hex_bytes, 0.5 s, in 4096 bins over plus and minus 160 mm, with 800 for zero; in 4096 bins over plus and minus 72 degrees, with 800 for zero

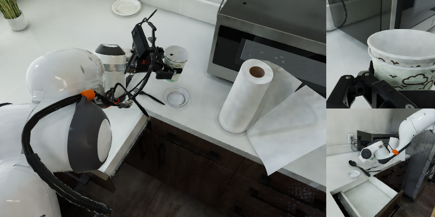R 50 677 682, 92 30 27, 28 0 -96, 78. Camera 794, 0 82 58, 100 0 0

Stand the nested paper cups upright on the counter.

7736FAAA18378207EE1C9
